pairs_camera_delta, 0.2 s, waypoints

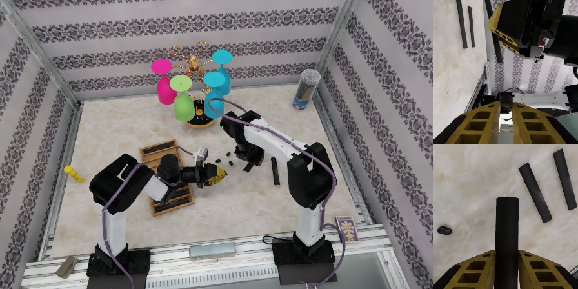R 136 59 937, 28 43 85, 84 32 -44, 19. L 18 104 881, 100 -1 3, 2 -56 -83, 10. Camera 933, 0 -53 -85

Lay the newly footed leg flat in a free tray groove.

R: position x=-7 y=-9 z=-21 rotation rx=+15.6 ry=+14.5 rz=+18.5 grip=-19 | L: position x=+25 y=-8 z=+10 rotation rx=+0.7 ry=+0.2 rz=-0.5 grip=-5
